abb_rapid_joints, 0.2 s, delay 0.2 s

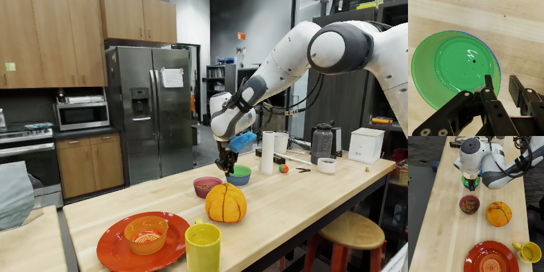R joints 18 29 -16 -105 -6 135 -2, 655 0 63, 3 -20 -98, -17 96 -20, 27. Camera -49 645 463, 78 -57 -24, -59 -81 -2
MoveAbsJ [17.6,28.5,-15.9,-104.7,-5.6,134.7,-2.1], vmax, fine, tool0;
g_MoveTo 26.5;

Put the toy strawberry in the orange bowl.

MoveAbsJ [16.6,22.1,-16.5,-109.7,-6.7,134.4,-4.8], vmax, fine, tool0;
g_MoveTo 66.7;
